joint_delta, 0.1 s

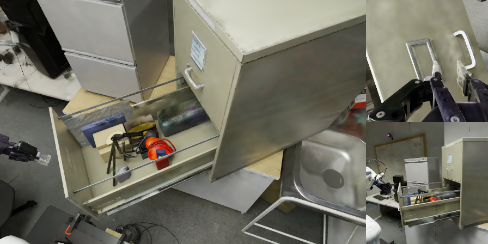R joints -4 -49 45 -136 -15 91 10, 288 112 351, 27 -68 -68, -21 65 -73, 32. Camera 156 -453 1107, 51 22 -83, 39 -92 -1

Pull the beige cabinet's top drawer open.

R445494462604511452539501
